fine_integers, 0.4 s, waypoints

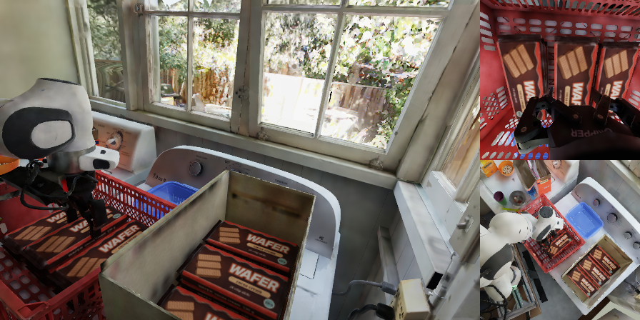R 349 170 67, -2 -1 -100, -27 96 -1, 88. Camera 240 -392 482, 70 60 -38, 68 -73 11
34887,16977,6666,4215,-30914,171,8808

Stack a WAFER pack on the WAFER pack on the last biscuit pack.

35197,17282,6063,4136,-31081,7,8840
